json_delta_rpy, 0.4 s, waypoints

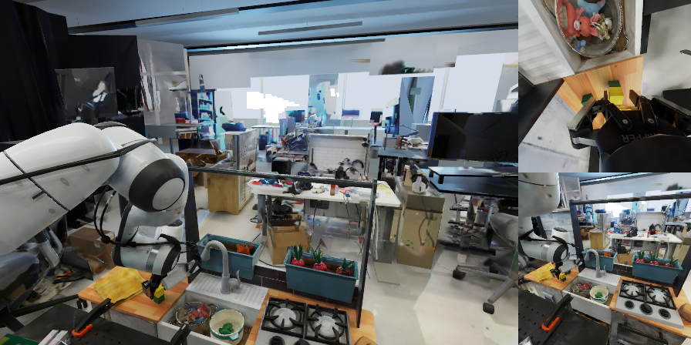R 557 171 159, 5 33 -94, -98 18 2, 55. Camera -38 -477 840, 90 36 -26, 37 -93 0

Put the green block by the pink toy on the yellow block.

{"arm": {"position": {"x": 5.3, "y": 2.4, "z": 4.0}, "rotation": {"roll": 0.4, "pitch": -0.8, "yaw": 0.0}, "grip": 0.75}}
